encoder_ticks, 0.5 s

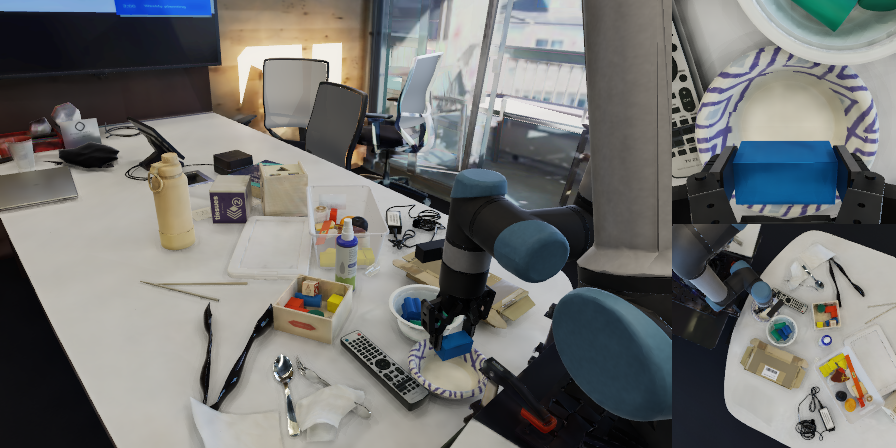R joints -207 -66 151 -174 -90 -7, 332 -16 100, -1 1 -100, -34 -94 0, 56. Camera 34 550 618, 65 -61 -45, -67 -74 3
-304,1292,3768,64,1025,1969,56

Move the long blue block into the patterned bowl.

-308,1480,3755,-113,1026,1965,16
